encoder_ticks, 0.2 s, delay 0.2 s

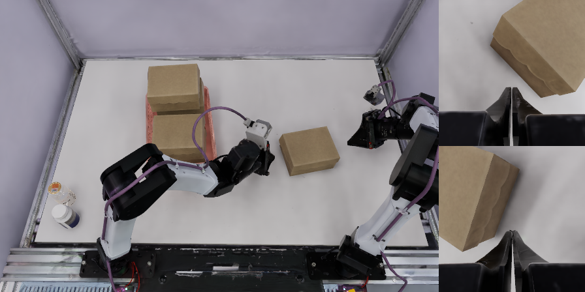R joints -29 108 74 -50 -50 -51, 352 -366 81, 43 64 -64, 54 -74 -39, 2. L joints -57 113 57 33 -14 -26, 302 -119 71, 68 -63 -39, -54 -78 33, 1. Camera -175 11 956, 50 2 -87, 1 -100 -2
1721,3272,2889,1480,1477,1465,2,1396,3331,2697,2419,1894,1756,1

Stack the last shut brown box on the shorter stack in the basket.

1742,3395,2881,1547,1407,1555,2,1396,3360,2765,2316,1867,1596,2
